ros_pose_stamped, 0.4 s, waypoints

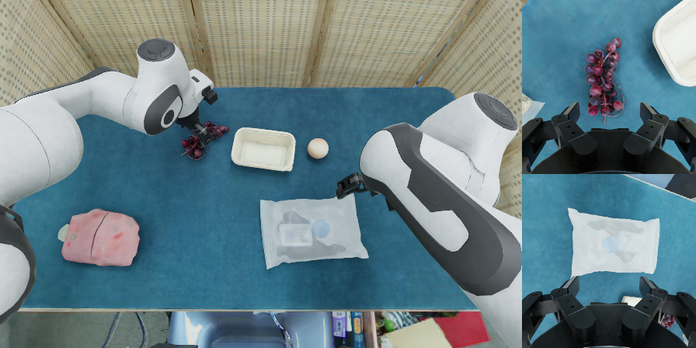R 472 -233 212, -5 27 -96, -21 94 28, 85. L 668 185 97, 2 -2 -100, -64 -77 0, 85. Camera 247 -19 860, 37 1 -93, 5 -100 1
right_pose: {position: {x: 0.4716, y: -0.2331, z: 0.2119}, orientation: {x: 0.107, y: -0.984, z: -0.139, w: 0.010}}
right_gripper: {position: 0.0848}
left_pose: {position: {x: 0.6675, y: 0.1852, z: 0.0968}, orientation: {x: 0.941, y: -0.339, z: 0.011, w: 0.006}}
left_gripper: {position: 0.0846}

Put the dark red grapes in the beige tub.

right_pose: {position: {x: 0.4713, y: -0.2331, z: 0.2116}, orientation: {x: 0.108, y: -0.984, z: -0.140, w: 0.010}}
right_gripper: {position: 0.0849}
left_pose: {position: {x: 0.6945, y: 0.1801, z: 0.0531}, orientation: {x: 0.944, y: -0.329, z: 0.003, w: 0.004}}
left_gripper: {position: 0.0848}
